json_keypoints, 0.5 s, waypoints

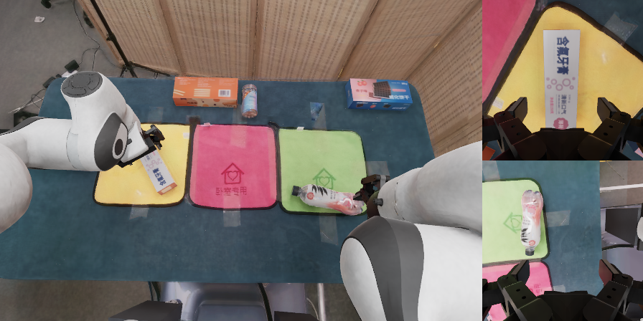R 335 -257 302, 1 1 -100, -100 4 -1, 85. L 512 273 114, -1 -1 -100, -60 80 0, 85. Camera 245 -22 833, 35 2 -94, 8 -100 1
{"right": {"points": [333.9, -257.9, 421.9, 387.9, -258.7, 302.6, 283.0, -254.6, 301.3]}, "left": {"points": [512.7, 273.8, 234.3, 480.6, 315.2, 114.3, 543.1, 231.2, 114.3]}}

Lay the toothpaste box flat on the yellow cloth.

{"left": {"points": [514.2, 273.3, 231.4, 482.1, 314.8, 111.5, 544.5, 230.7, 111.4]}}
